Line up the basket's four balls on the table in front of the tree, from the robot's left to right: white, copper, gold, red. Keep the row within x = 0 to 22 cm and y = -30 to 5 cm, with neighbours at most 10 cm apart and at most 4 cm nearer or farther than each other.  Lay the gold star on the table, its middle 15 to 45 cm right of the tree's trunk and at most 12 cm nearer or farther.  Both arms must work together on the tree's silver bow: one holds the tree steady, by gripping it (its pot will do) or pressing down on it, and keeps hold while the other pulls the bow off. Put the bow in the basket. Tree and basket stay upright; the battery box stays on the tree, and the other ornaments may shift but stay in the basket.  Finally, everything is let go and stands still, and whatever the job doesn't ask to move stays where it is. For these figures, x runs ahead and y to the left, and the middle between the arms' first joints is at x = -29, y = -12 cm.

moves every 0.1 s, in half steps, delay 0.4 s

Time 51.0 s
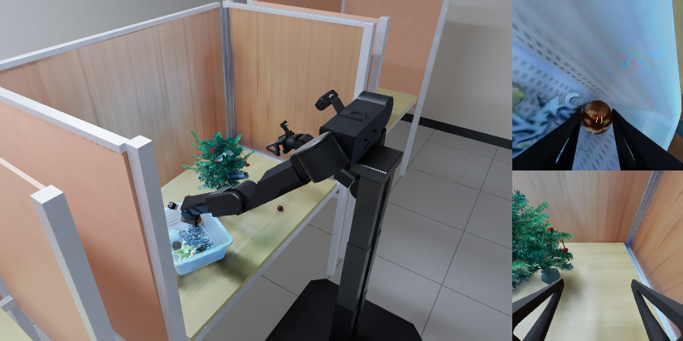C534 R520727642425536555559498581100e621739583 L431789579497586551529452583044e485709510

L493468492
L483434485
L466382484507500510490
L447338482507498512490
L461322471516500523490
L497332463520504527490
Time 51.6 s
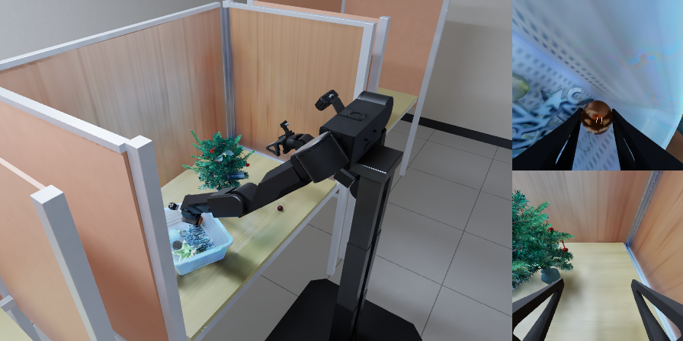C534 R520727642425536555559498581100e621739583 L435788577503588548527453584044e487713507

L566388458525510527490
L602424462527514532490
L622460471525514527490
L623476482521514525490
L623494496515514520490e588528435
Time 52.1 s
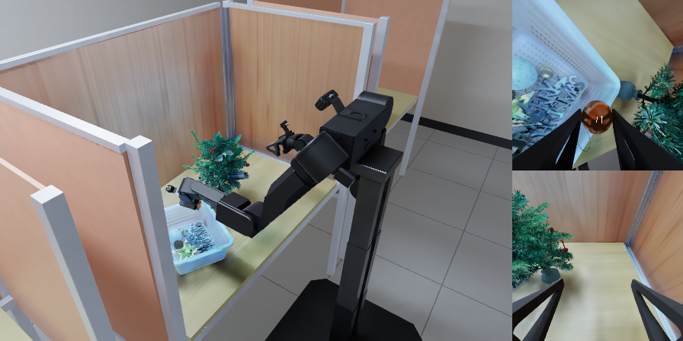C534 R520727642425536555559498581100e621739583 L439758570498583556534448578044e500725493

L629510507511516514490e580520447
L629526516505522509490
L618536517499516502490
L606540528496514498490
L597540534495514496490
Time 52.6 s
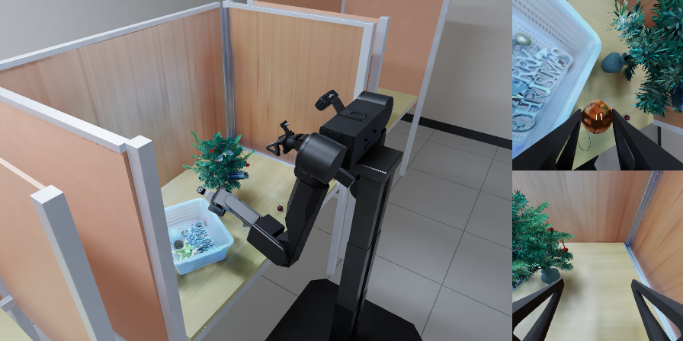C534 R520727642425536555559498581100e621739583 L471760565492574566552446566044e524737476

L574548530492514494490
L559558530491512491490
L536568521489510490490
L522566519489508490490
L502556514491504496490
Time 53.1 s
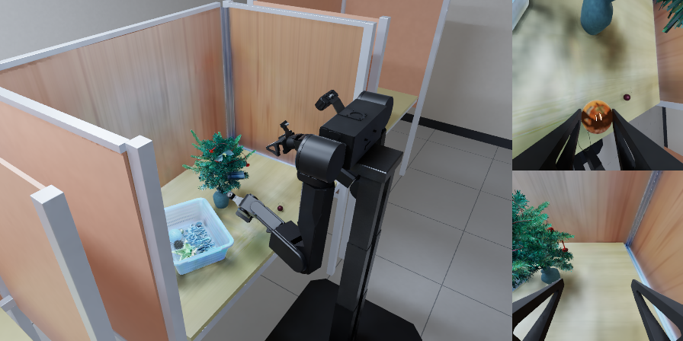C534 R520727642425536555559498581100e621739583 L497772570502578563559448562044e537739473

L487540518
L481528518
L482526514
L485510513
L486504511
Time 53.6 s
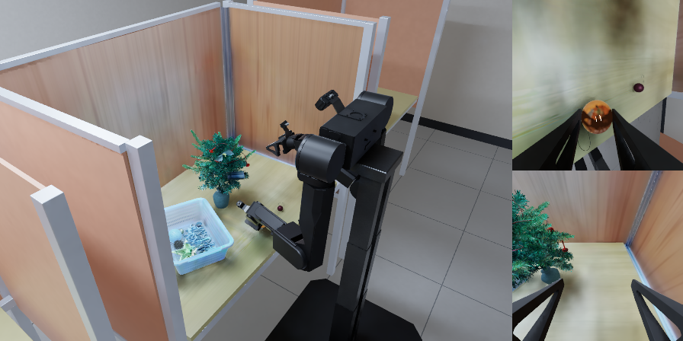C534 R520727642425536555559498581100e621739583 L504788572510582557559449563044e538740476

L488502512
L488502512
L488500512
L488500512
L488500512
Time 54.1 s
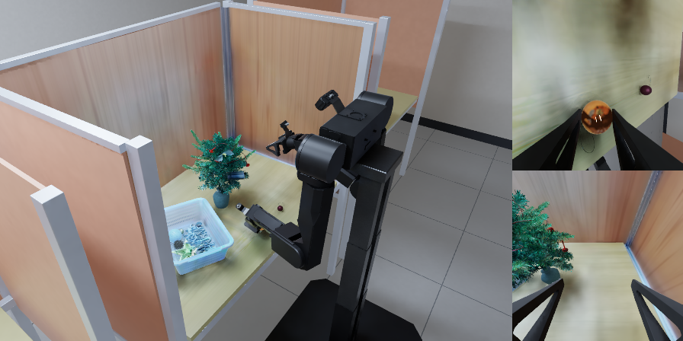C534 R520727642425536555559498581100e621739583 L504791572510582556560449562044e537740477

L488500512
L488500512
L488500512
L488500512
L488500512
L488500512
L493500506
L500500500
L500500500500500500514
L496498503500500500511
L496498503500500500507
L496496503
L496496505
L496496505
L489468486
L481438469
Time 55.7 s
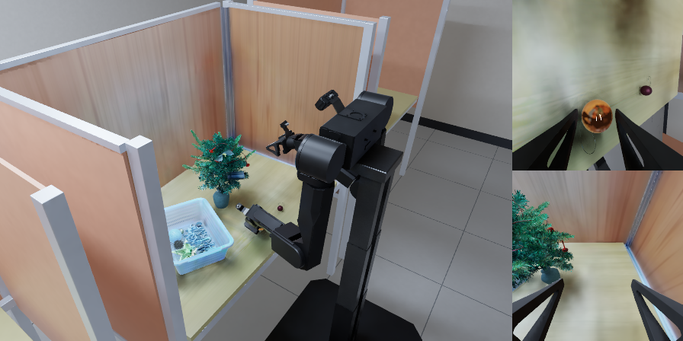C534 R520727642425536555559498581100e621739583 L504791572510582556560450563054e537740476

L453398465503500517500
L423384453500498529500
L395384460497498539500
L385388477497498540500
L368400489493498539510
L351408492492496540510
L348434486485496533512
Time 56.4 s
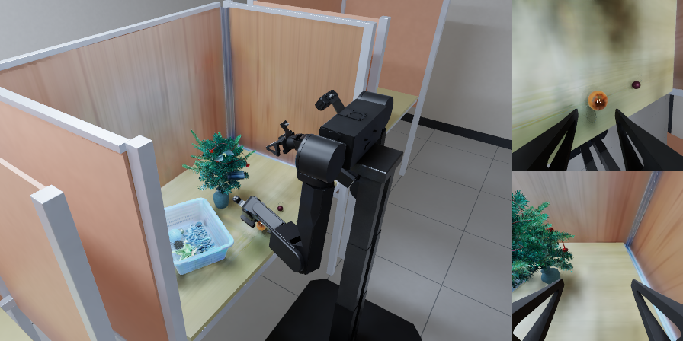C534 R520727642425536555559498581100e621739583 L497774564503585552565459564054e532738472

L350456481479494526507
L343482477473492520508e384446516
L349502474469494514505e388438518
L352524466462496511500
L358540464460494506500
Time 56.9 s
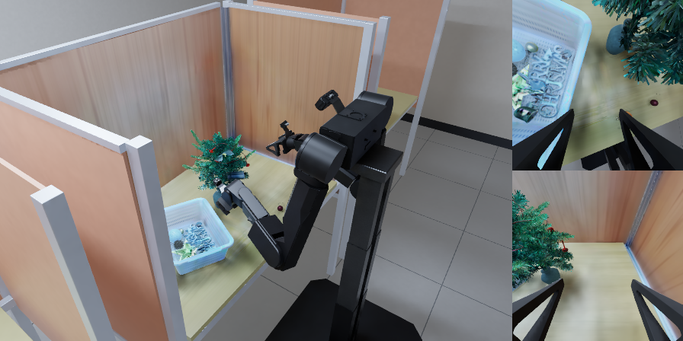C534 R520727642425536555559498581100e621739583 L465757562479588542572485568069e513732474

L376554464462494502500
L384560459462494502500
L412560466471496500500
L433556473483496499500
L460544481492496498500
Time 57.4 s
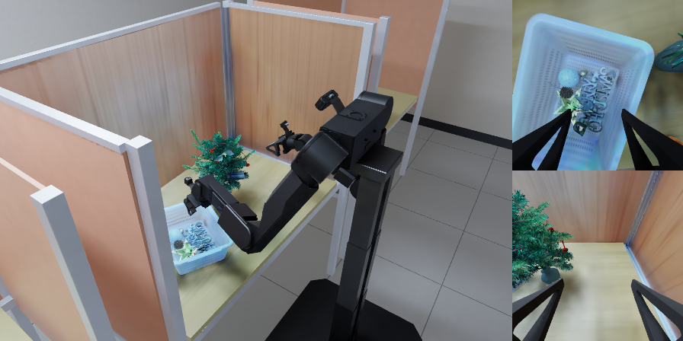C534 R520727642425536555559498581100e621739583 L433763558471594516571510569073e491719482

L480534495
L488514503
L489496506
L488486507
L489484510
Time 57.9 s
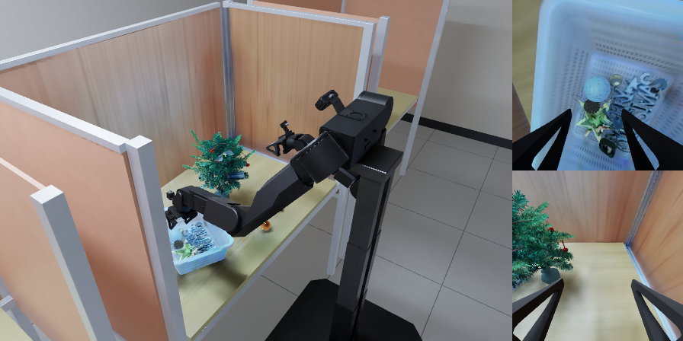C534 R520727642425536555559498581100e621739583 L419776550471596502570520569073e482711490

L489486508
L492490507
L498496504
hold
hold
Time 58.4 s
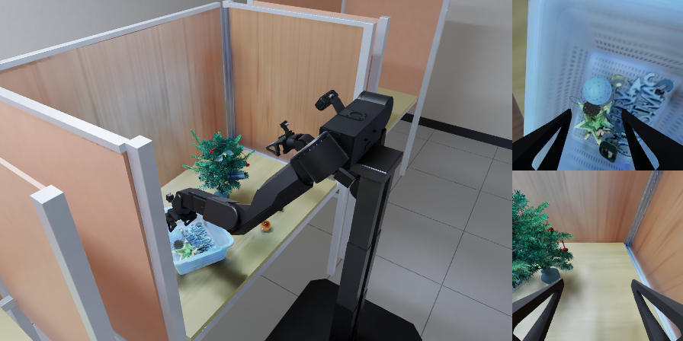C534 R520727642425536555559498581100e621739583 L418777550471596501569520569073e482711492

hold
L494526504
L485554508499500502500
L486568502
L490566493495496496500
L491550482495496497500
L493536477494494495500
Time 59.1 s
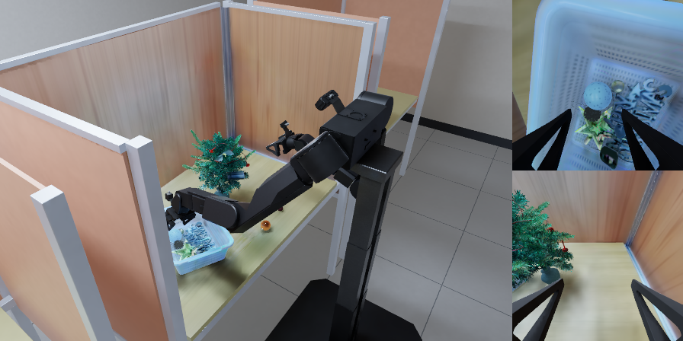C534 R520727642425536555559498581100e621739583 L415780553467594504570521569073e481709496

L497520483497496496475
L505514480494496495475
L506514483496498498487
L506512483496498498494
L505512485497500496494
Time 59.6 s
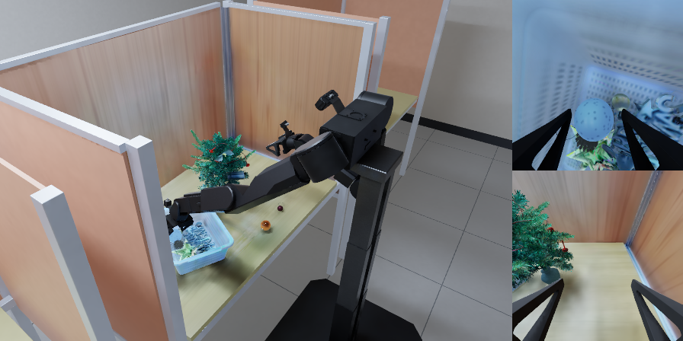C534 R520727642425536555559498581100e621739583 L412788555467594503569521569061e478702508

L507512486499500497494
L507514481496498498504
L507514486
L509514491
L508512488
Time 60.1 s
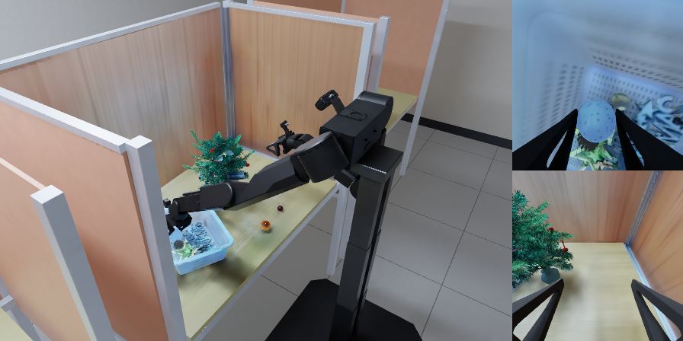C534 R520727642425536555559498581100e621739583 L412788554468595503569521569055e477701510

L507512490
L508512493
L509512491
L507512490
L509512495
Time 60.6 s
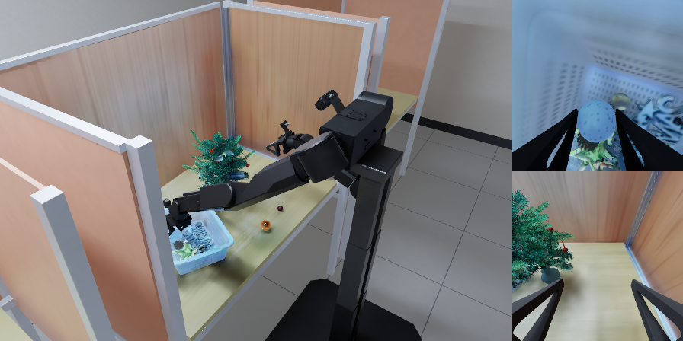C534 R520727642425536555559498581100e621739583 L412788554467595503569522569055e477701510

L509512491
L506512487
L507512490
L508512493
L507512490
L506512487
L507512486
L507512486497498496514
L507512490499498497514
L504508491499498497509
L501502494
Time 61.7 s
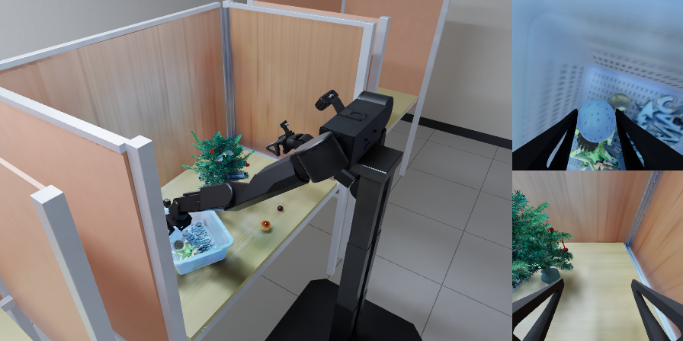C534 R520727642425536555559498581100e621739583 L412788555467594503569522569055e478701509

L501502494
L500502496
L496494503
L495486506
L495488511
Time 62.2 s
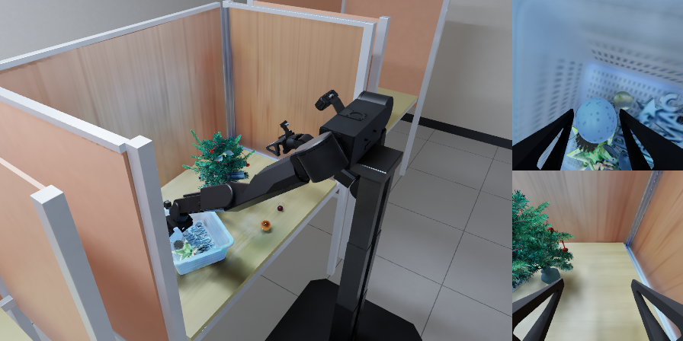C534 R520727642425536555559498581100e621739583 L413791553469595502569521569067e478702509

L494490513505502504500
L492488507
L492490507
L492490507
L490488507
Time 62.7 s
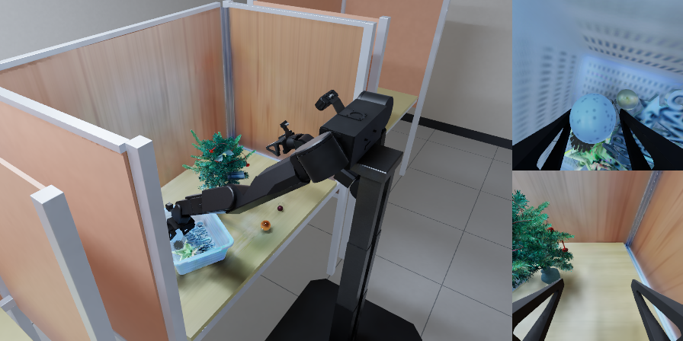C534 R520727642425536555559498581100e621739583 L415792552470595501570521569067e479703508

L491488505
L491490505
L493492506
L496496503
L497496501
L497496501
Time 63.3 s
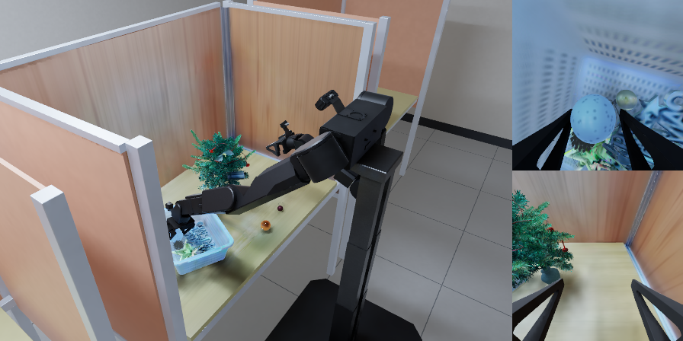C534 R520727642425536555559498581100e621739583 L414791553469595502569522569067e479704508

L496496503
L497496501
hold
L496496503
L499498502
hold
L501502498500500500481
L498498499500500500481
L498498499500500500491
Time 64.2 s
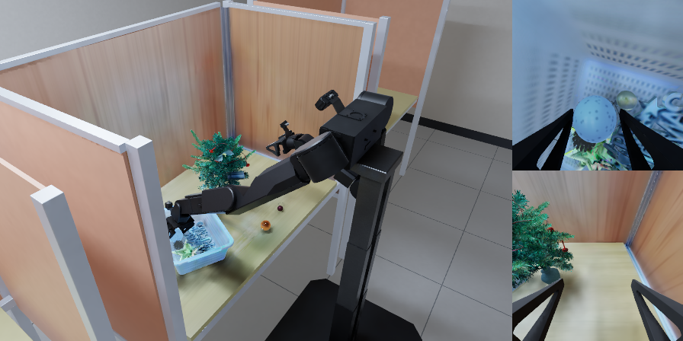C534 R520727642425536555559498581100e621739583 L414791553468595502569521569067e479703508

L498500499500500500492
L498500499500500500492
L500502496
L502502496
L500502496
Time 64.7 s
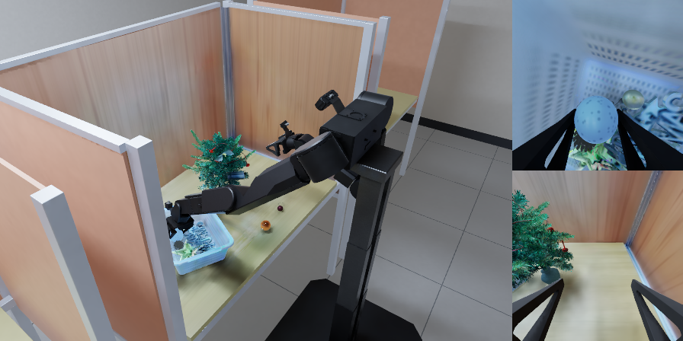C534 R520727642425536555559498581100e621739583 L414791553469595502569521569057e479703507

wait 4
L491468514
L483434532
L503398546505504504490
L533380548508506506490
L580394531513524515490
L623416511513540519490
L649420497512550521490
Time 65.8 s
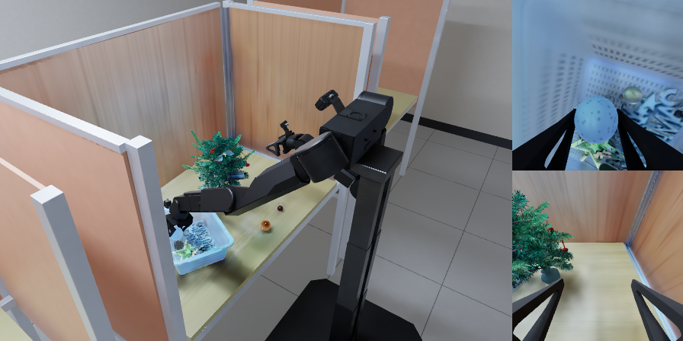C534 R520727642425536555559498581100e621739583 L413782554472596497568522570057e480706502

L661412496512554526490
L671410498510558525490
L683416501508560521490
L684430504506558516490
L671440507505552513490
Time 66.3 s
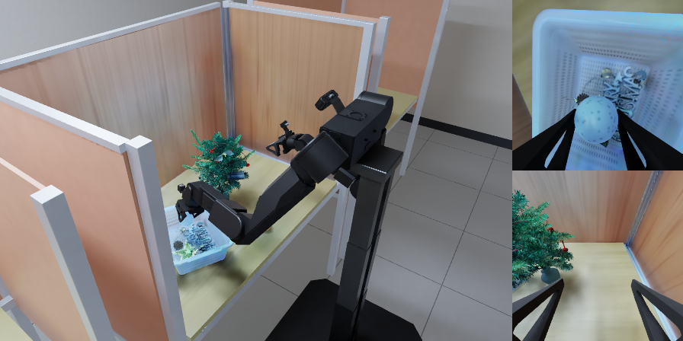C534 R520727642425536555559498581100e621739583 L432765553464593509579525557057e488716480

L655458513505546509490
L656474516502544505490
L641514520498540504490
L632544529501540498490
L594578526499522497490
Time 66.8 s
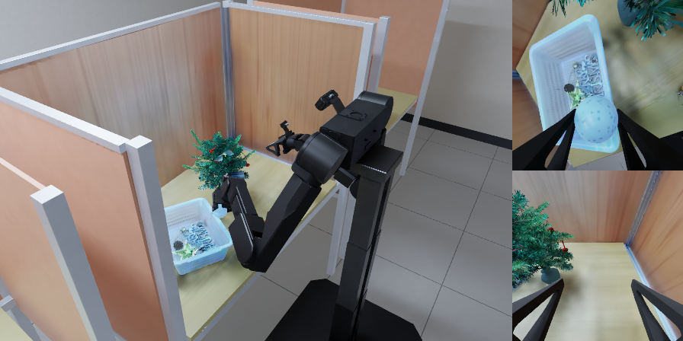C534 R520727642425536555559498581100e621739583 L470752552461588527592535520057e497720461

L564598523500508496490
L543610516497502492490
L529606505495500496490
L520592500
L523582502495500496490
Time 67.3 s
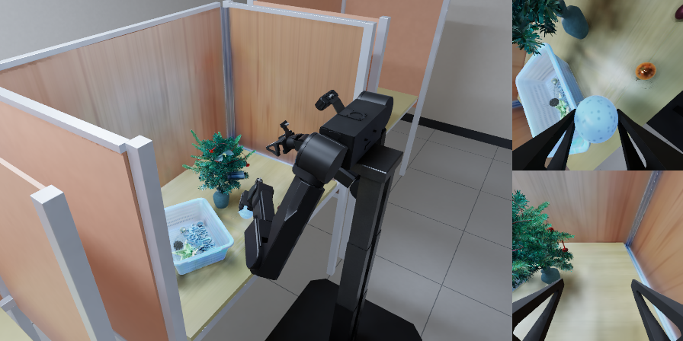C534 R520727642425536555559498581099e621739583 L493763556464586537592539498057e504723459

L521568503
L522558504
L521548503
L522542506
L522526506
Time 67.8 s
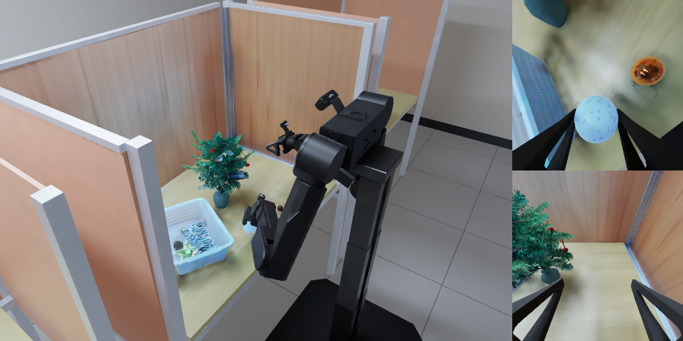C534 R520727642425536555559498581099e621739583 L494782557465587535592538498057e509727461

L523514507
L523506508
L523506508
L523506508
L523506508
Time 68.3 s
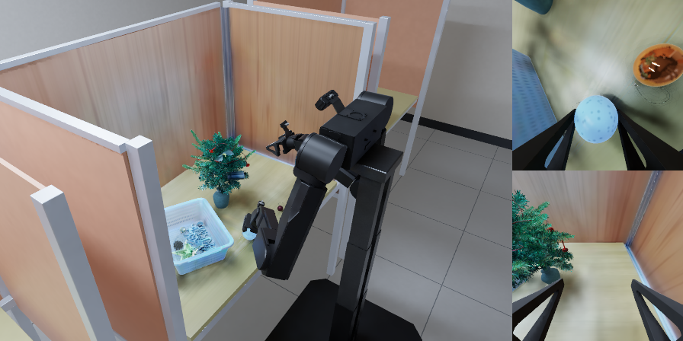C534 R520727642425536555559498581099e621739583 L494789556465587534592538498057e510729463

L519504507
L508502502
hold
hold
hold
L502500501500500500514
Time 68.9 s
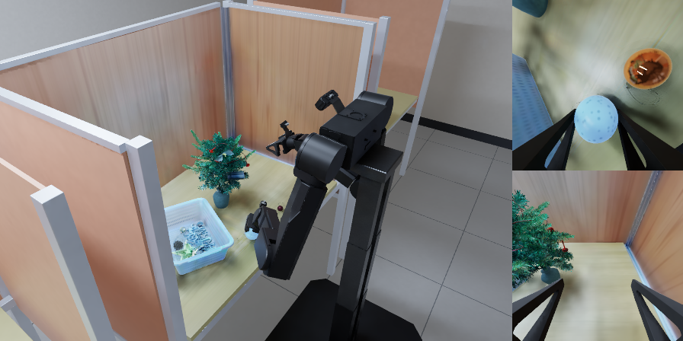C534 R520727642425536555559498581099e621739583 L496790557466588534593537497057e511729464

L502500501500500500510
L502500501500500500507
hold
hold
hold
L512468493
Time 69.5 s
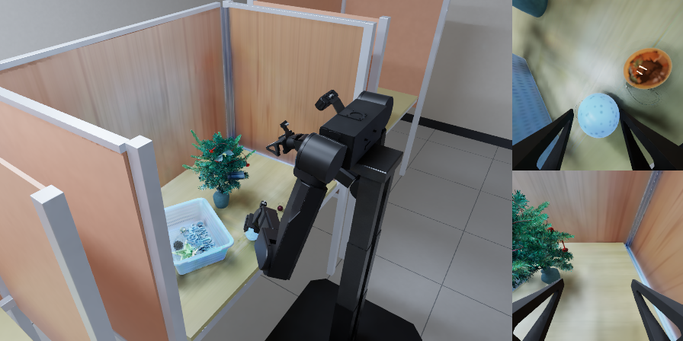C534 R520727642425536555559498581099e621739583 L496790557466587534593537497067e511729464

L525436485
L500392482506504501500
L457372473508502502500
L397376461506498507500
L370384466507500510500
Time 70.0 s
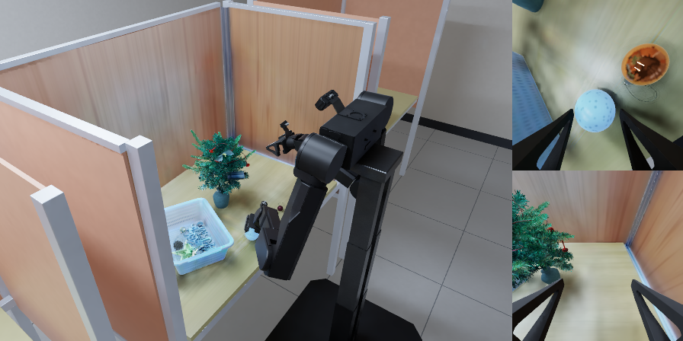C534 R520727642425536555559498581099e621739583 L500786556467589532593536497067e510728461

L352398468507496512506
L353416460507494512506
L353442456508486511507
L345460450508478511500
L342490442503474499500
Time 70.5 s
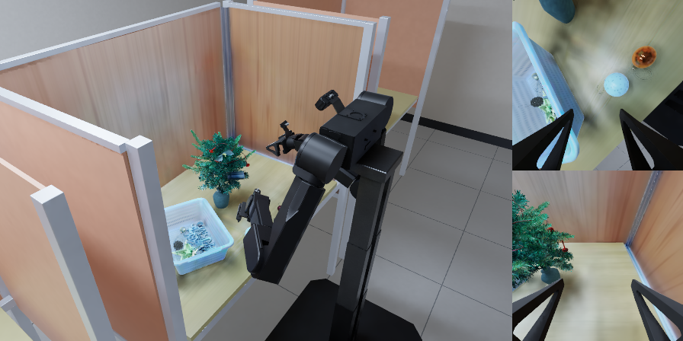C534 R520727642425536555559498581099e621739583 L484764547470589534594533497069e501718452

L346506437499474488500e469466495
L348524438490472480500e461474522
L362540442483472466500
L382548454480476467500
L408552466480476467500
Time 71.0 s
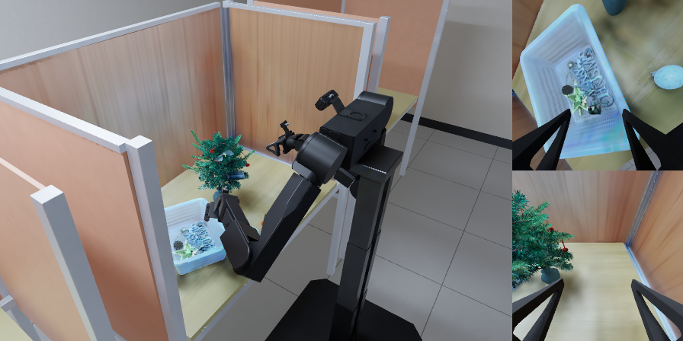C534 R520727642425536555559498581099e621739583 L455760537468588536595530510076e491707447

L454556485484484468500
L466546493486488474500
L474526494491490481500
L475514497494490489500
L485502500498494495500
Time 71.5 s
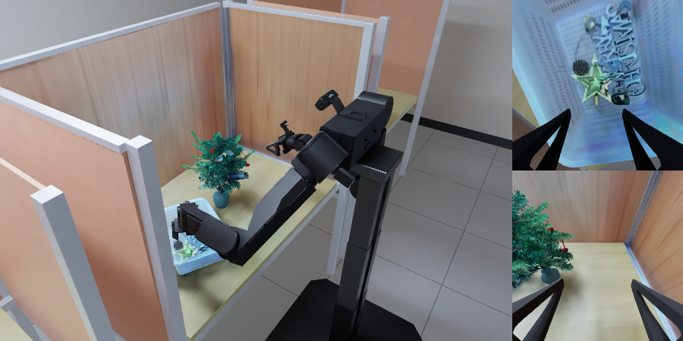C534 R520727642425536555559498581099e621739583 L433773527493598517597503523076e482703457

L487494505
L486486507
L487484509
L486482511
L486482511
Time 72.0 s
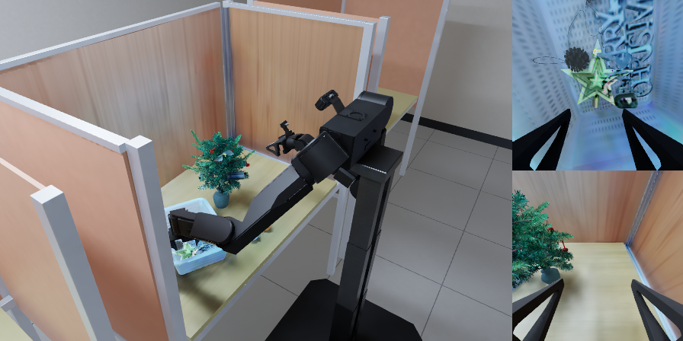C534 R520727642425536555559498581099e621739583 L432780525504599511596493528076e478703466

L489488508
L496494503
hold
hold
L501526507496502500500
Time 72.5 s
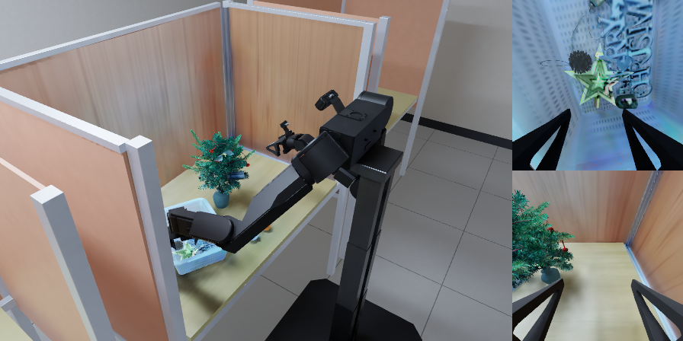C534 R520727642425536555559498581099e621739583 L430778526503599512596494529076e477702468

L504552515492506498500
L509572518491504496500
L509574513493502497500
L504558495493500497500
L500542485493496497500
L497526488
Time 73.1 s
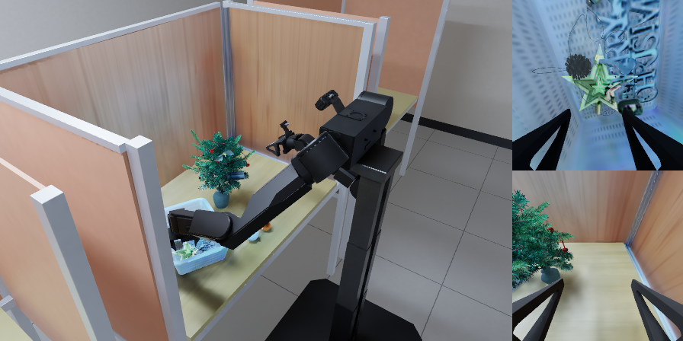C534 R520727642425536555559498581099e621739583 L431786530503599510597494525076e476702473

L499518493
L499510497
hold
hold
hold
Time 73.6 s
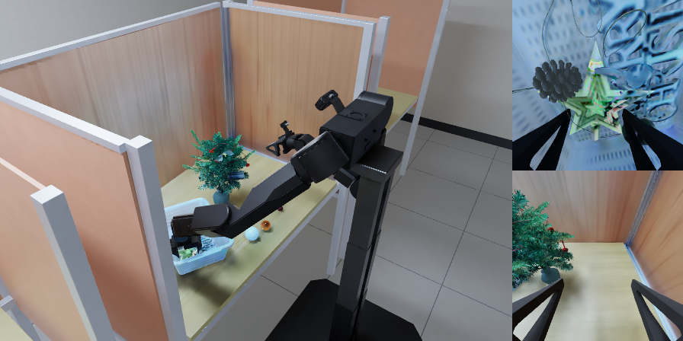C534 R520727642425536555559498581099e621739583 L431796529505600507596493526076e475703484

hold
hold
hold
L501500498500502500472
L501500498500502500472
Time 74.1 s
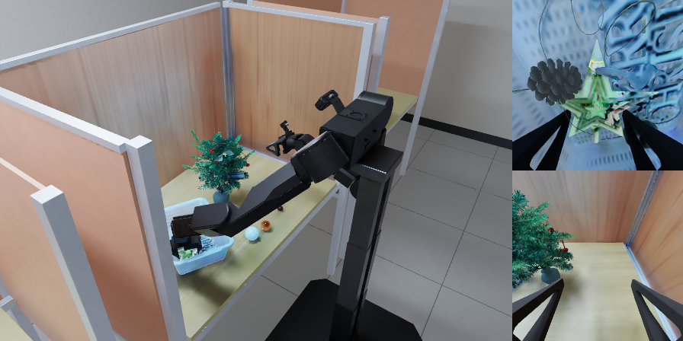C534 R520727642425536555559498581099e621739583 L431796529505600507596494526076e475702485

L501500498500500500482
L501500498500500500482
L500500500500500500482
L498480510504500502490
L494460517507500503490
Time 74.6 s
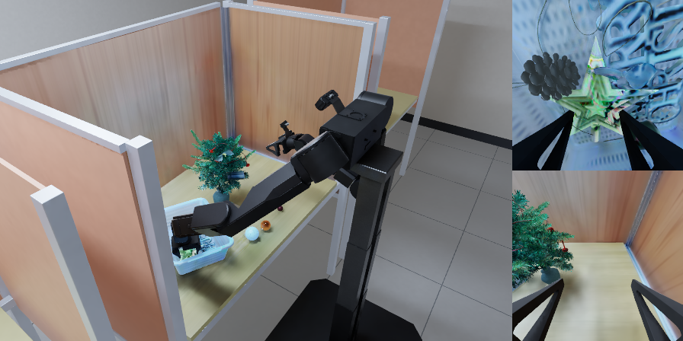C534 R520727642425536555559498581099e621739583 L431796529505600507597493525067e475702485

L488442545526502510490
L480442537533500515490
L484438525531498514490
L488430530532498513490
L493426525530502512490
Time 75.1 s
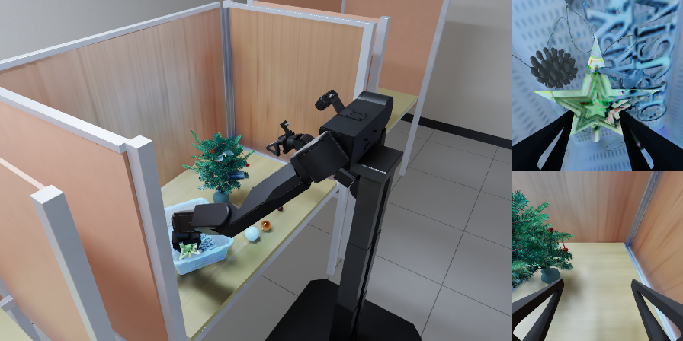C534 R520727642425536555559498581099e621739583 L431789537502599514597494524067e476703482

L496426514524502511490
L496442498516500508490
L500458496511500505490
L501480494
L503492495
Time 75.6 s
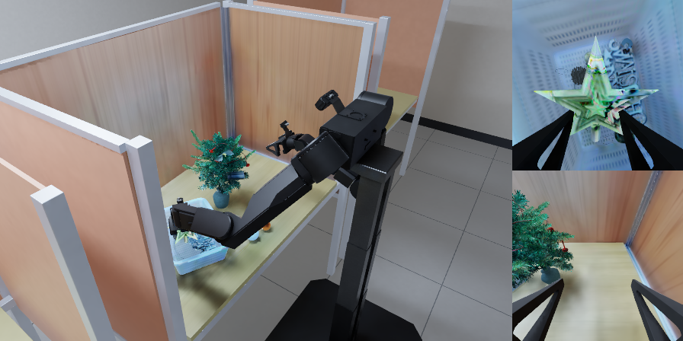C534 R520727642425536555559498581099e621739583 L427773544492592538597499524067e477703471

L502498490
L502498490
L502498490
L501498489
L498500490
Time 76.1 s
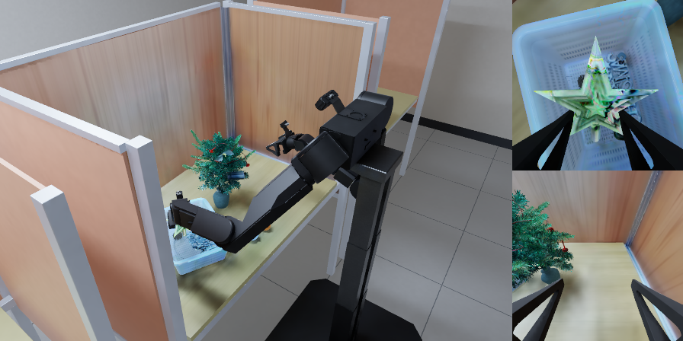C534 R520727642425536555559498581099e621739583 L427768545490590542597500524066e478703467

L500500496
hold
hold
hold
hold
hold
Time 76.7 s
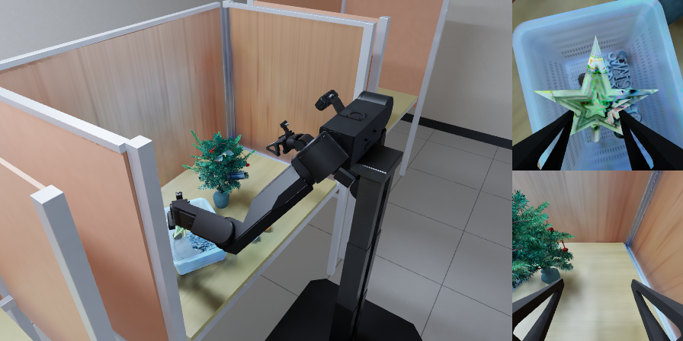C534 R520727642425536555559498581099e621739583 L427768543490590542597500524066e479703465

L518476508505500504490
L540454519510498511490
L579434524521502521490
L610424529529504527490
L633434527530506530490
L641440528529504527490
L645456535526504519490
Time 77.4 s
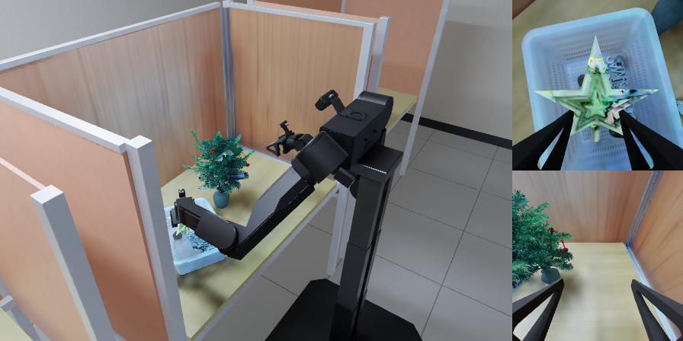C534 R520727642425536555559498581099e621739583 L433761545482586547595504530066e485706458

L646466542524504515490
L641486557518502508490
L650500575517502501490
L640520588509502495490e583578568
L631532592503502488490
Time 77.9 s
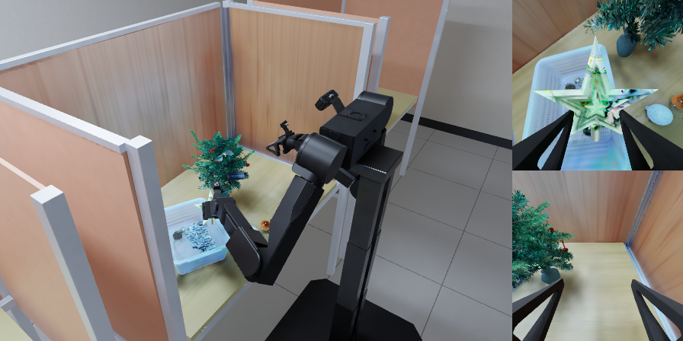C534 R520727642425536555559498581099e621739583 L462751546461569561591522534066e504716445

L606542603498500486490
L592556605490500480490
L567570602482498478490
L547560608481498480490
L532558601481498480490
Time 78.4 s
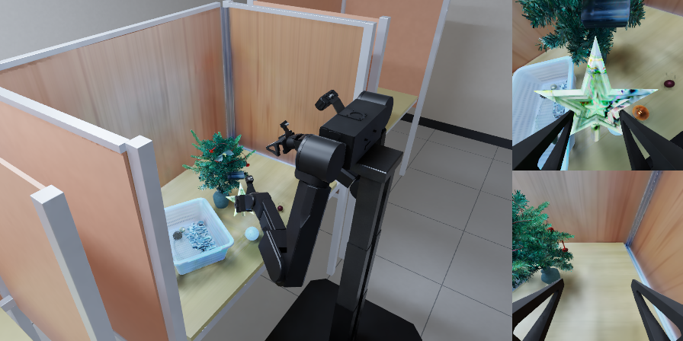C534 R520727642425536555559498581099e621739583 L492755565461567564591518537066e521731458

L529562593477498478490
L521566578474500479490
L517564576476500480490
L511560562477500483490
L510558553480500482490
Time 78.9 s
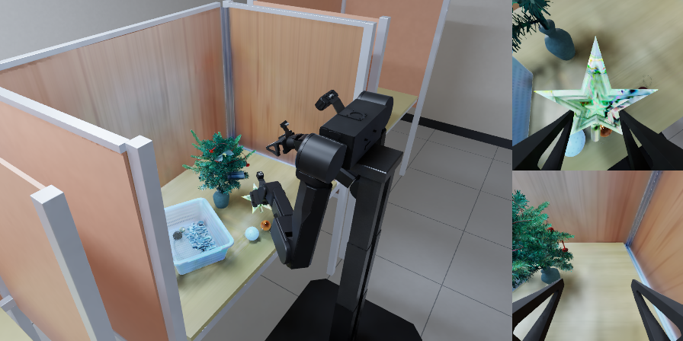C534 R520727642425536555559498581099e621739583 L505771585475584548592505538066e528738484

L505554537481498484490
L498550528482498487490
L499540522487500490490e470480546
L497534516490500493490e470482537
L493526510493504501490
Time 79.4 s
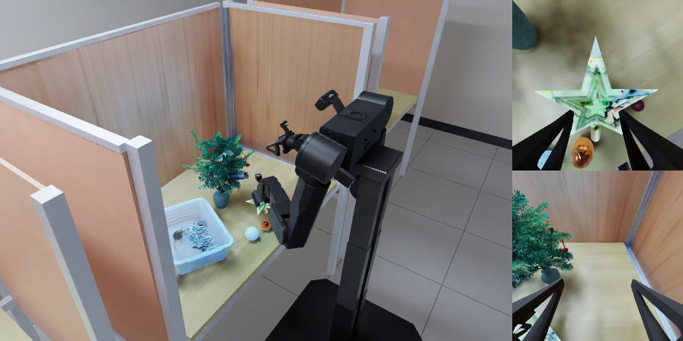C534 R520727642425536555559498581099e621739583 L508785597489594533592497539066e526736503

L497522507
L501512507
L499502511
L500496513
L500496513
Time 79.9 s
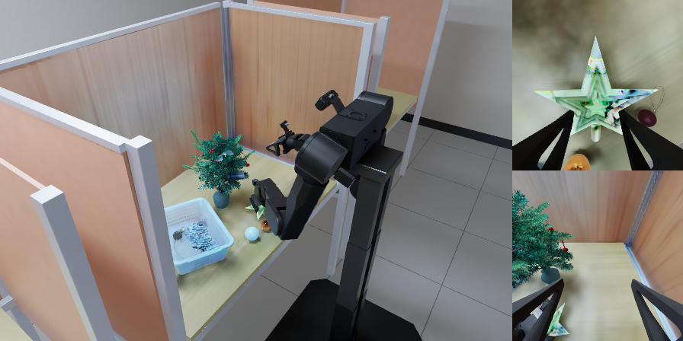C534 R520727642425536555559498581099e621739583 L508794599495596526591493541066e522734509

L500496513
L500496513
L501496512
L505496509
L502498505
L500498504
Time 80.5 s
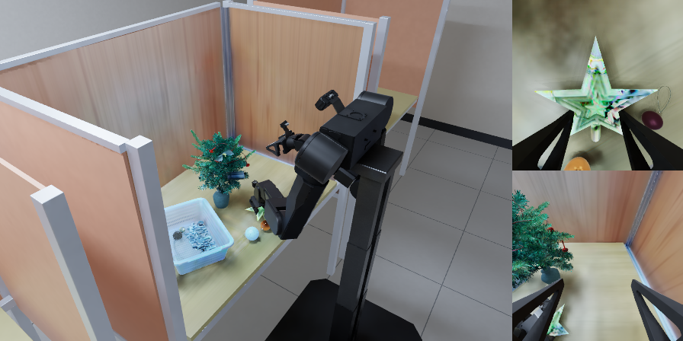C534 R520727642425536555559498581099e621739583 L507794599495597526591494541066e522734510

hold
hold
hold
hold
hold
